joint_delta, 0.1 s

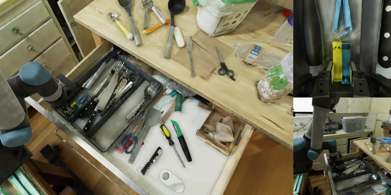R joints -203 -57 162 -196 -90 -24, 264 32 -164, 0 0 -100, 2 -100 0, 23. Camera 232 -451 612, 35 29 -89, 64 -76 1

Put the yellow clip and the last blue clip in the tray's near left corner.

R500507499496500501477
